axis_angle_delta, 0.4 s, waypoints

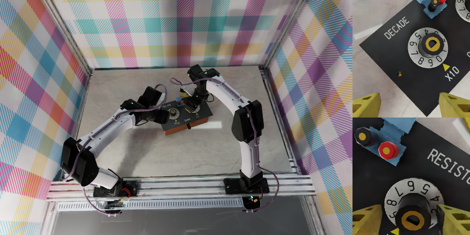R 382 -74 124, 8 20 -98, 75 -65 -7, 54. L 303 92 169, 42 -29 -86, -42 -90 10, 55. Camera -162 21 959, 49 -1 -87, -2 -100 -1

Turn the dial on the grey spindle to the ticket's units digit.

right position: 0.1 -0.4 0.8; rotation: -0.11 0.10 -0.99 23.4; gripper: 5.5
left position: 0.0 -0.1 0.1; rotation: 0.46 0.80 -0.39 0.4; gripper: 5.6
